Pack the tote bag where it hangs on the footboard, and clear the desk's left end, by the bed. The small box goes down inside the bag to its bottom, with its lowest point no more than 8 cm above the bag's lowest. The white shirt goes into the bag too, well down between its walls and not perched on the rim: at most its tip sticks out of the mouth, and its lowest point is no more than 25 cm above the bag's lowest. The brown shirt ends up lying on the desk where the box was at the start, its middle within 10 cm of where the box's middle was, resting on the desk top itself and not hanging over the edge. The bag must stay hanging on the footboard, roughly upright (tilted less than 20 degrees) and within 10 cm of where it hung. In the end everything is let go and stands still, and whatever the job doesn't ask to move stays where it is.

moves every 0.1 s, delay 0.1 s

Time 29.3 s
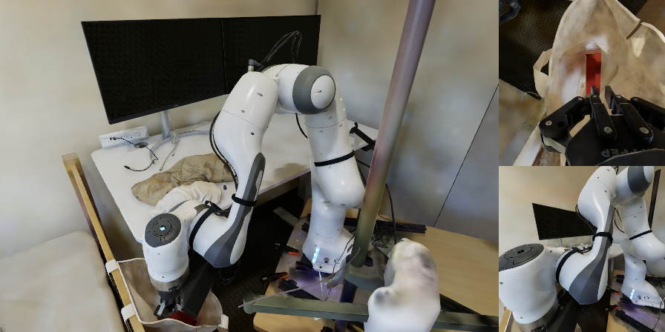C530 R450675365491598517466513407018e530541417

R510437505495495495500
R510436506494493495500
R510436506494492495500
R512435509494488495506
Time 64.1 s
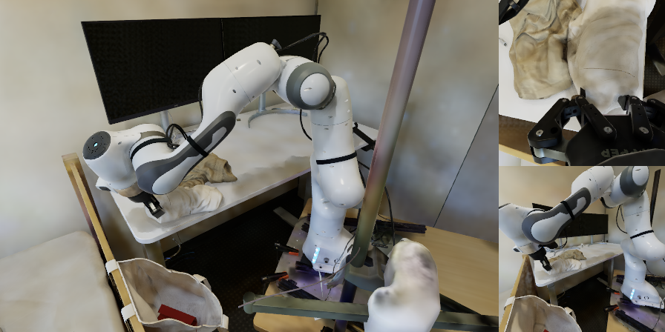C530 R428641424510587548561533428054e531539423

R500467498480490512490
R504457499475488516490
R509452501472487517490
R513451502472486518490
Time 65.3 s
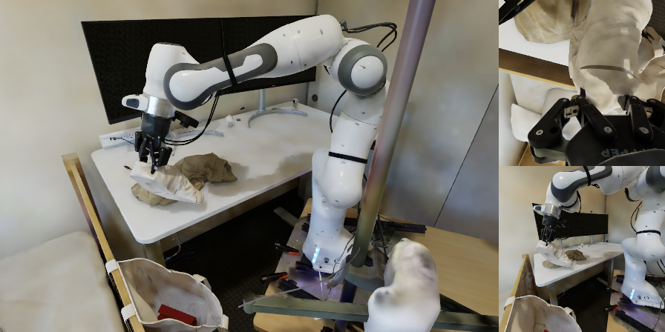C530 R427602418472594481577511437054e566531429

R511459455496500503490
R511465450497502502490
R510470447497503501490
R511480444498503501490
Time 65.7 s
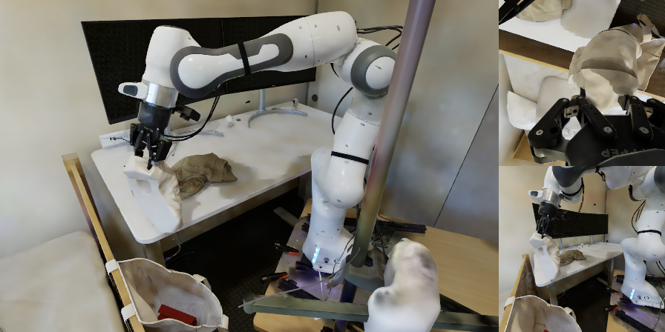C530 R431592403470593478579511439054e570531429

R511487443498503501490
R512493441499503501490
R512497440499503501490
R511498440499504501490
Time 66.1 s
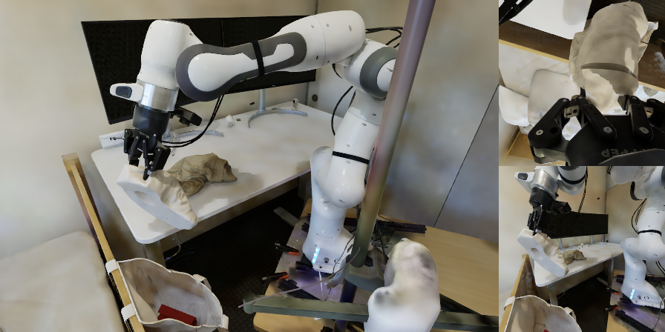C530 R436590384472593477579509440054e572531427

R509498440499504502490
R506498442499504503490
R504498443500504503490
R500499451499504503490
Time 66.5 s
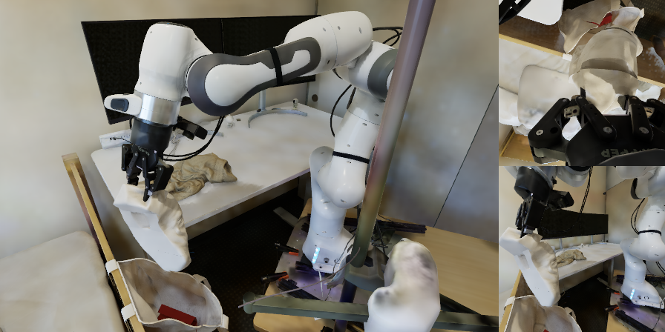C530 R442591365472593477579509440053e572531425

R497499458499504503490
R494498471499504503490
R492498480499504503490
R490497489498504503490
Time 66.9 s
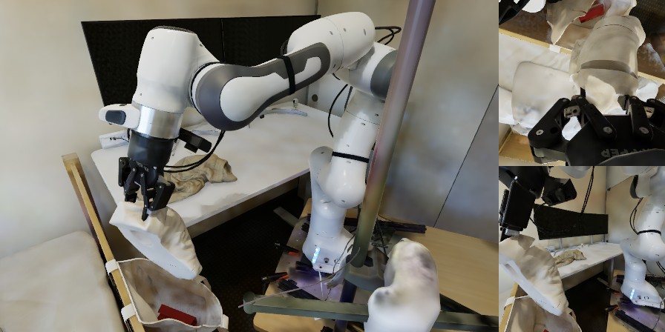C530 R445591354472593478579510439053e571531423

R490497494498503502490
R490496497498503502490
R491496498498503502490
R492496498499503502490
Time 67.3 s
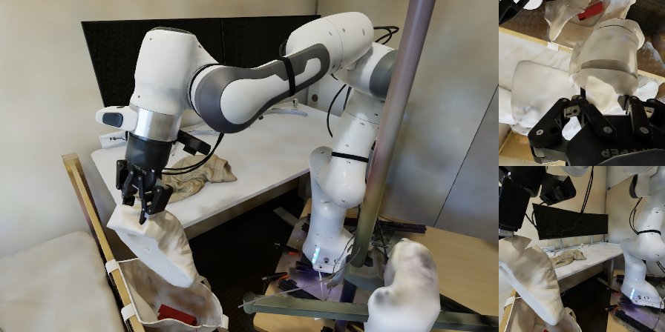C530 R444591353472593478579509439053e570531423

R492497499499503502490
R493497499499503502490
R495499499
R497500499
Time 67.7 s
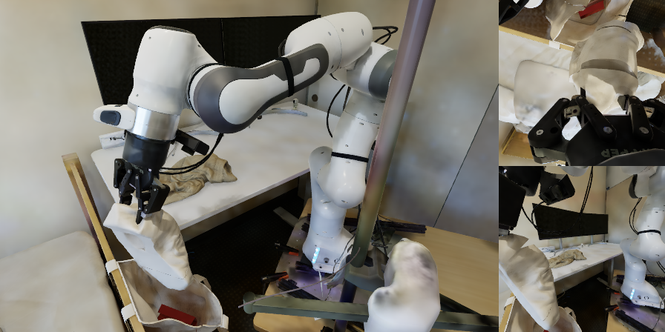C530 R443590353470593478577510437053e570531423

hold
hold
hold
hold
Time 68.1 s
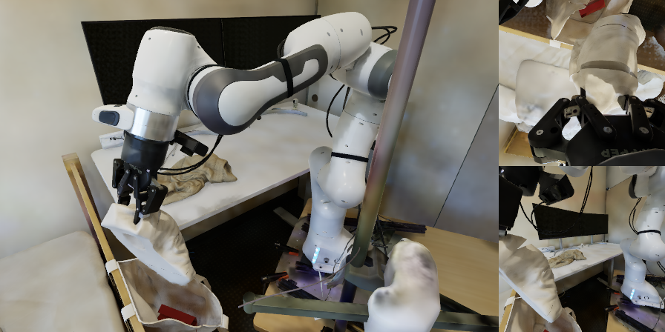C530 R442591353470593478577510437053e569531423

hold
hold
hold
hold
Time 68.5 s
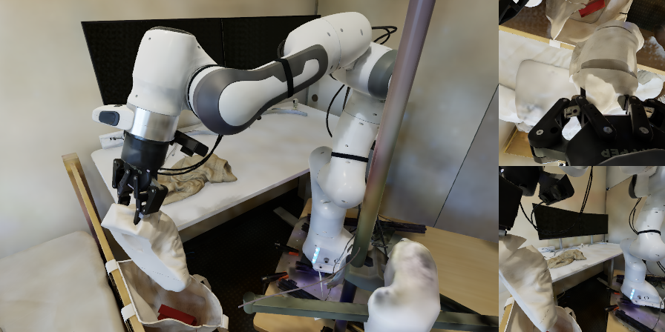C530 R442591352470593478577510437053e569531423

hold
hold
hold
hold
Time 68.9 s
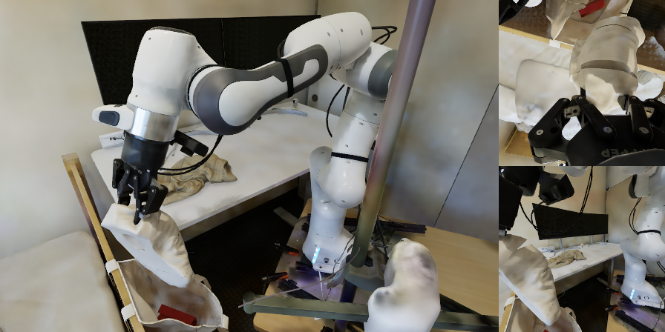C530 R442591352470593478577510437053e569531423

hold
hold
hold
hold
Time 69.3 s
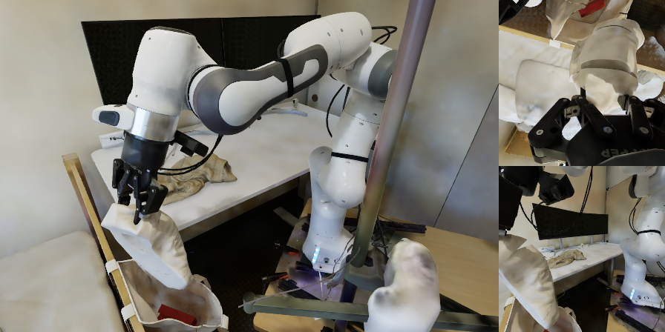C530 R442591352470593478577510437053e569531423

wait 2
R497514504501500501490
R495528508
R494532509
R494541511502500501490
R493545512
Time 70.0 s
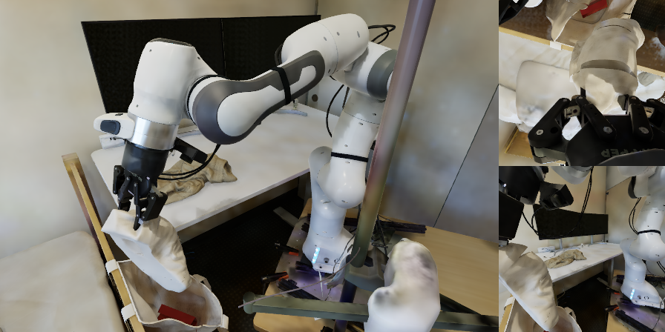C530 R440597354469593479576511436053e568531423

R495539511
R497542510
R498545509502499502490
R499541508
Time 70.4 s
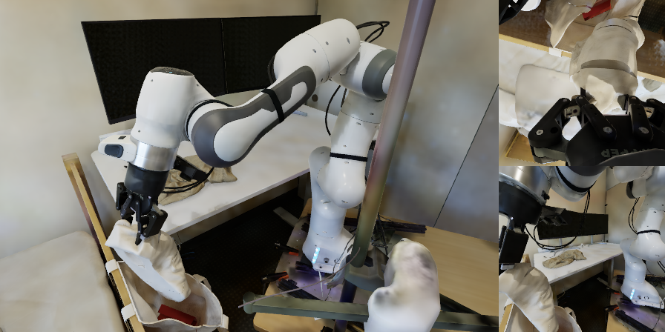C530 R439609355468592480576512436053e565531422

R501545506
R503547503
R503543503
R505545502502499500490
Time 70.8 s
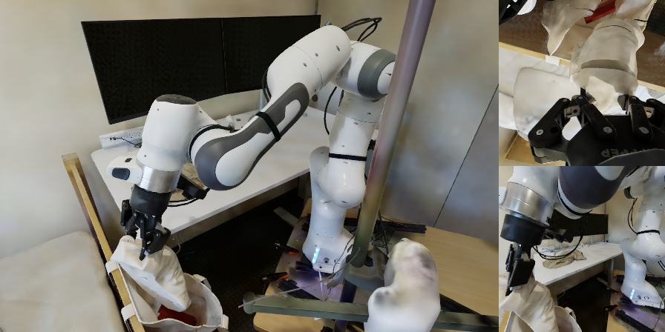C530 R438622356467592480576513436053e562532422

R507547503503500500490
R507539503503501500490
R510541503504501499490
R512543503505501498490
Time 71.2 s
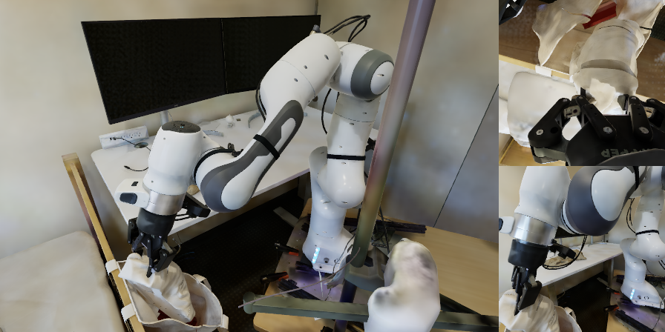C530 R440634355468593483577515438053e557532420

R510534504504502498490
R511537504504501497490
R511538505504501497490
R508531506504501498490
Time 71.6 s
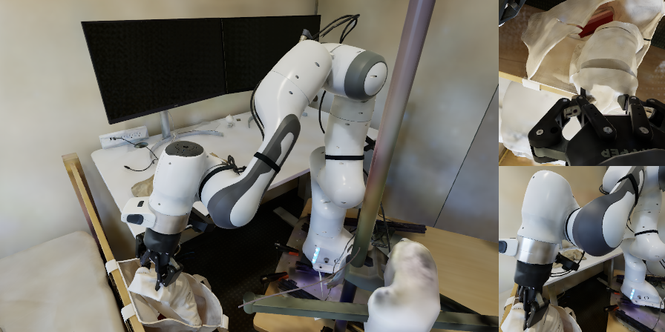C530 R443644355470595487577516438053e553533419

R508531506503501497490
R507528507503500497490
R507527507503500497490
R507521506502500498490
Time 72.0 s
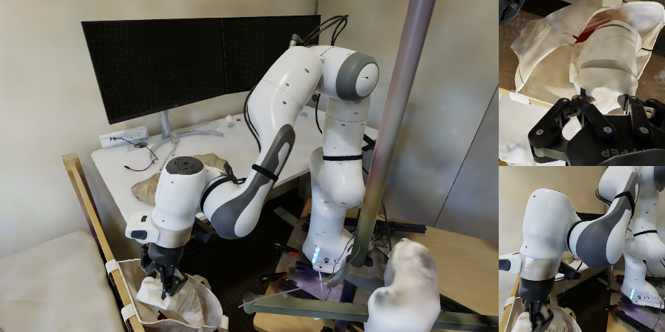C530 R445652356473596491578516440053e548534419

R507519505502500498490
R507517505502501497490
R508517506502501497490
R508516505502501497490
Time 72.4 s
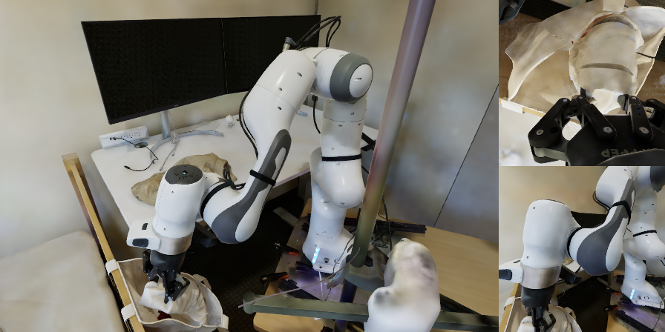C530 R446656356474596492579516440053e545535418

R507516505501500497490
R507515505501500497490
R507515505501500497490
R507513504
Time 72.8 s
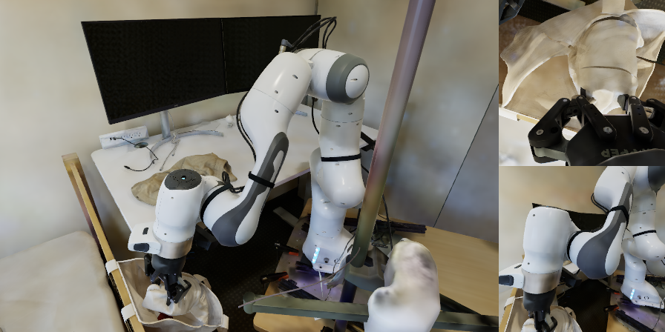C530 R446659357476597493579516441053e544535418

R506511504
R506508503
R505507503
R505506503
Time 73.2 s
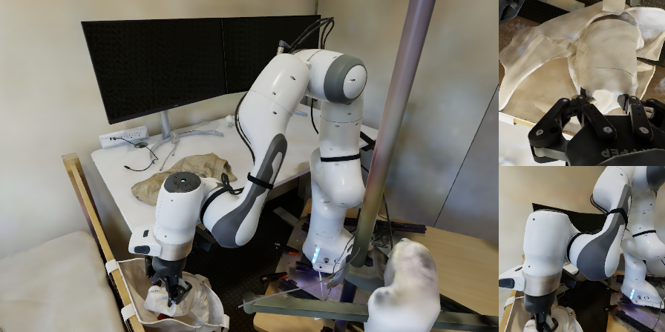C530 R447660357477597494580515441053e543535418

R505506503
R505506503
R505505503
R504503502
R503501501
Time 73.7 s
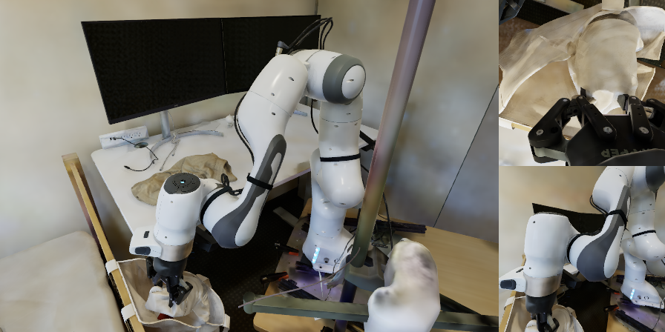C530 R447662358478597494579515441052e542535418

R502500500
hold
hold
hold
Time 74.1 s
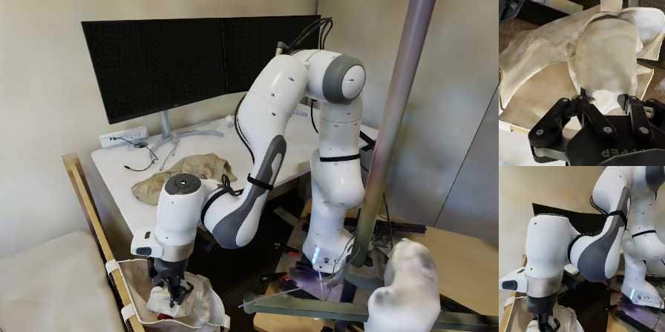C530 R448662358478597494579514441052e542535418

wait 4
R500501500
R499504500
R497507500
R496510500
R495512499500499500490
R494513499
R493514500499498500490
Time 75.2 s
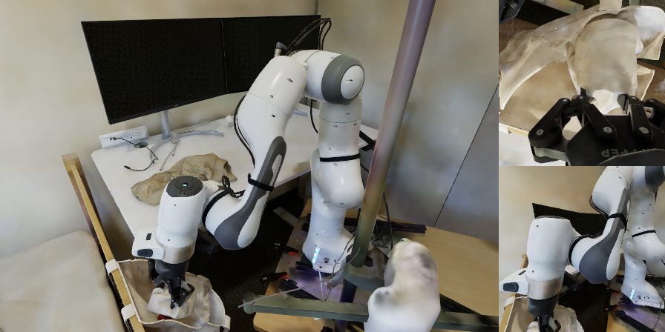C530 R448664358477597494579515441052e541536418

R492514501
R491514501
R491514501
R491514501500498500490
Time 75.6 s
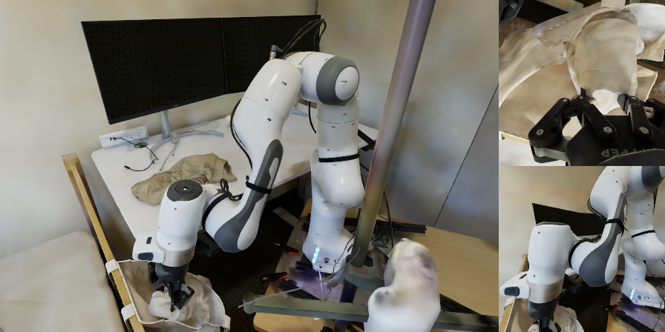C530 R447667358477597493580515442052e538537418

R490513500
R490513500
R490513500
R489514500500499500490
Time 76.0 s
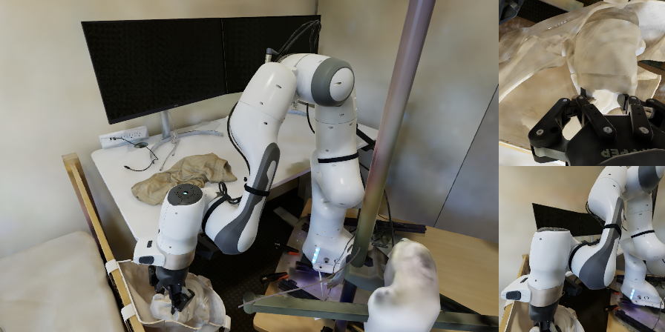C530 R447670358477597493581515443052e536538418

R489514499
R488515498499498500490
R488515498
R487515498
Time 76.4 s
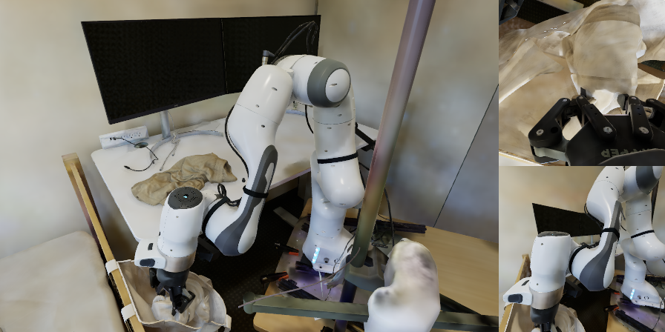C530 R447672358478597493581514443052e534538418

R487515497
R487516497499497500490
R486516497499497500490
R486517497500497500490
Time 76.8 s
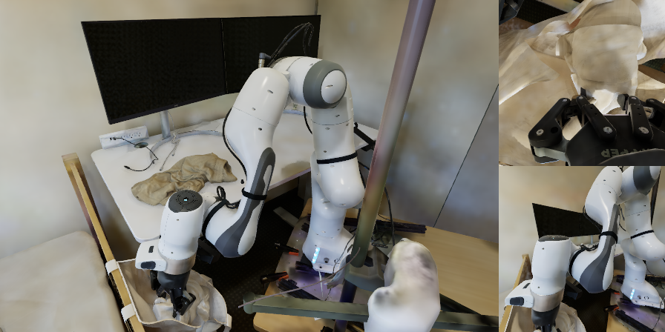C530 R447674358478597493581514443052e533539418

R485517497500497500490
R500500500500500500490
R500500500
hold
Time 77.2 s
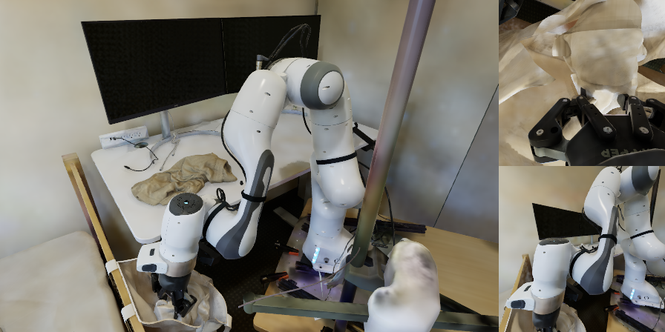C530 R448676358479597493581514443052e532540418

hold
hold
R499499501500500500537
R499499501500500500537
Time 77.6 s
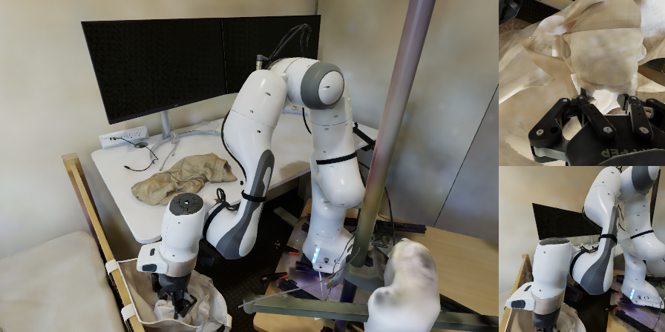C530 R448676358479597493581514443052e532540418

R499499501500500500537
R499499501500499500529
R499500503501499500521
R498501505501499500512
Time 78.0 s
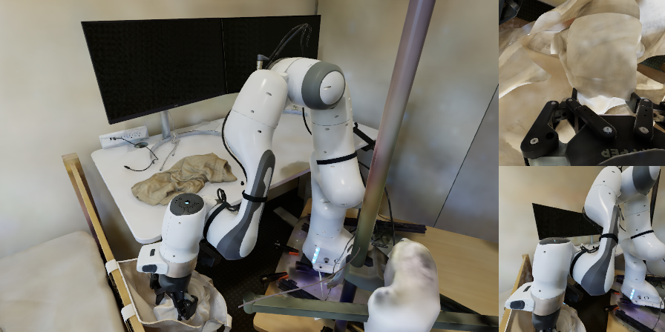C530 R448675357478597492581513443085e532539418

R499501505
R500502503
hold
R502501499
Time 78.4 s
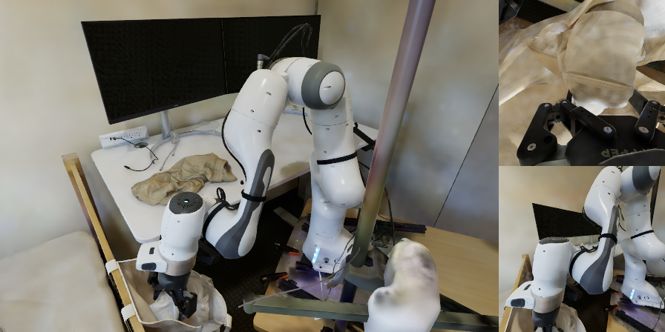C530 R447675359478597493581514443089e532539418

R502501499
R502501499
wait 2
R502496499
R502491500500500498500
R504477501501500497500
R505463502502500495500
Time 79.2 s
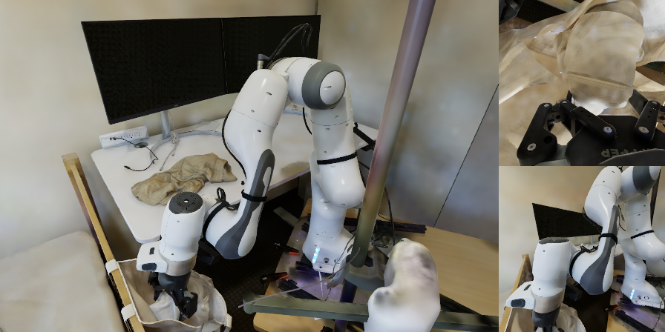C530 R448675358480598492582512444089e534539418

R505448504503501494500
R503438505503502493500
R500429505502506492500
R499425505502509491500
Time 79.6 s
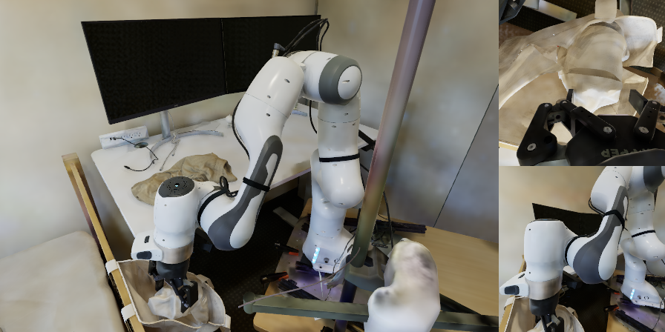C530 R451661360488599495581507442089e543535418

R497428506501514491500
R496433506500519492500
R495443507499526494500
R495450508499532496500
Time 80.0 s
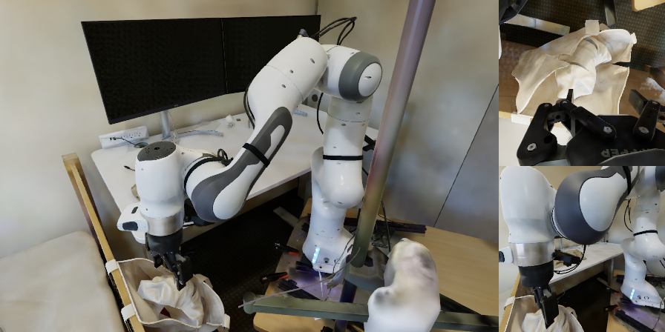C530 R452642362495600498571501430089e552533419

R495455508500536497500
R495455509500538498500
R495455509500539498500
R495454509500539498500
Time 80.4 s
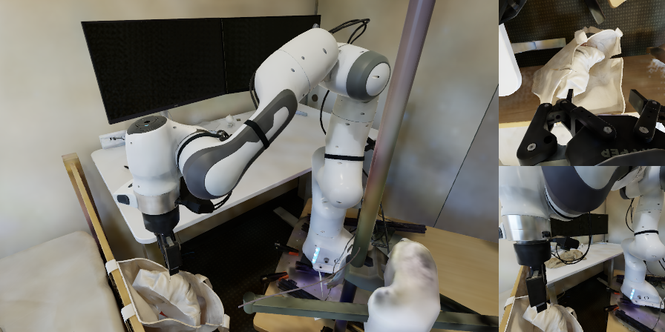C530 R452631364498600499543500410089e557532420

R495455509500538498500
R495456509500537498500
R494461507500532499500
R494466506500528499500
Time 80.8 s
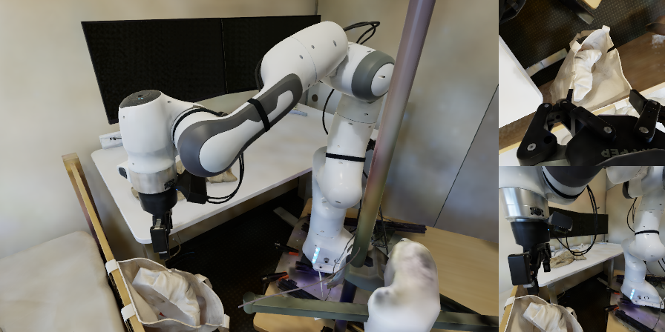C530 R453620367499600500510500400089e560532420

R494474505500521499500
R494480504500516499500
R494486502500511499500
R494489501500507499500
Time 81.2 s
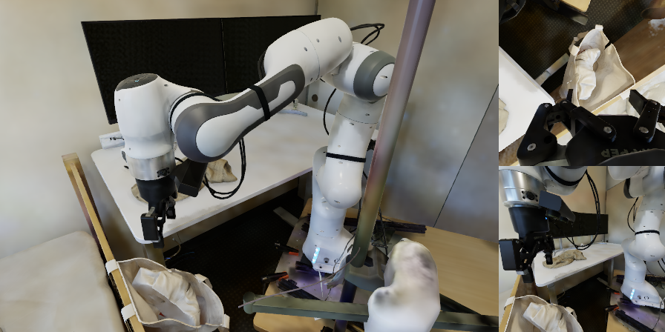C530 R453615368500600500494500400089e561532420

R494491501500505500500
R494491501500504500500
R494492501500504500500
R494492501500504500500
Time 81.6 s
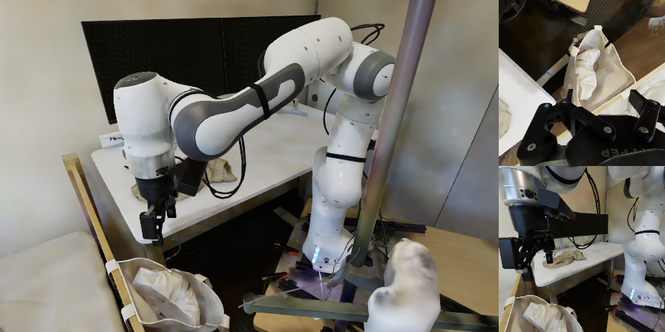C530 R453615368500600500493500400089e561532420

R494493500500503500500
R495495500
R497498499
R498501499
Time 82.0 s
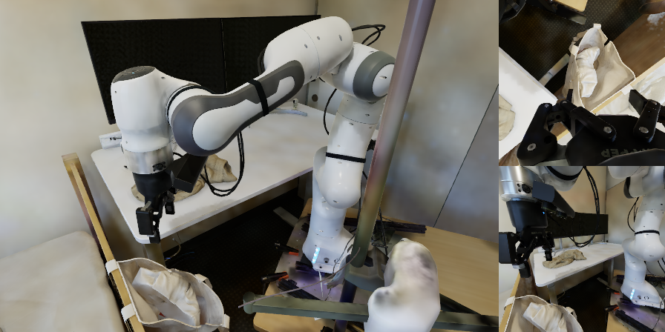C530 R452612368500600500490500401089e560532420

R498503499
R499503499
R499502500
hold
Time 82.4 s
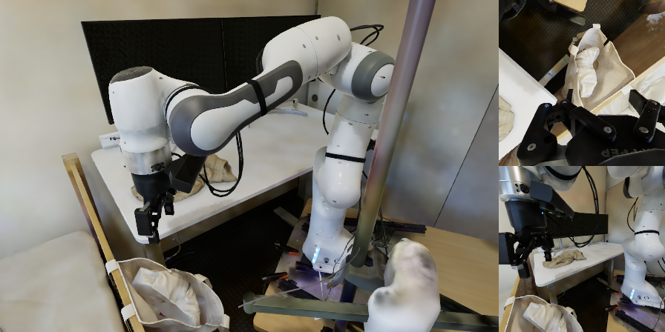C530 R451613368501600500490500401089e560532420

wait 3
R501499508501502500500
R501499516501504500500
R504499538501509500500
R507498559501513500500
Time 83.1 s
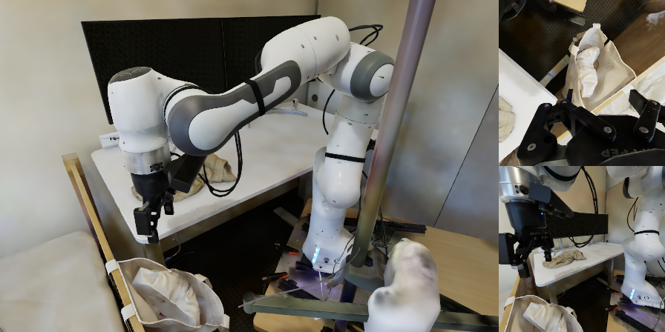C530 R451613370501600500487500401089e560532420

R511497576500517501500
R516498583500519501500
R520498583500520501500
R522499581499520501500
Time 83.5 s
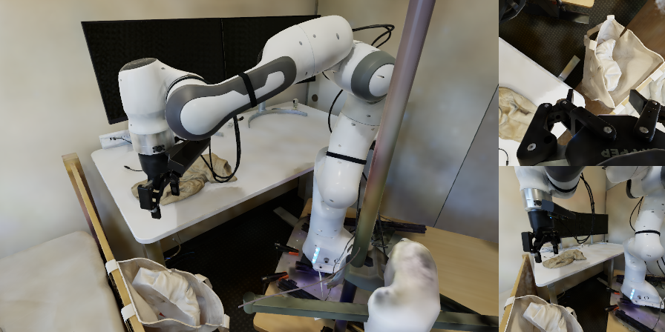C530 R449612394501600501469501405089e565532421

R522500580499519501500
R521502579499520501500
R520503578499520501500
R519504577499519501500
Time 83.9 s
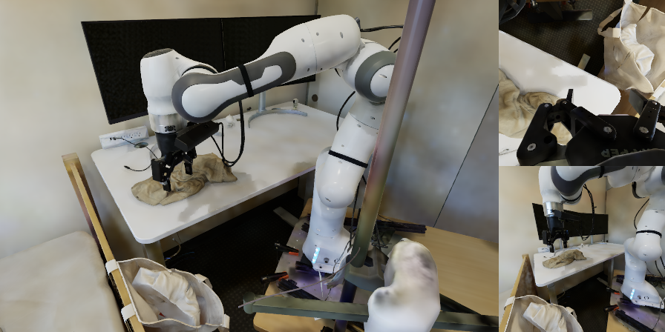C530 R452611419501600500450501414089e570531422

R519505577500519501500
R518506578500519501500
R517508579501520501500
R516509579501520501500
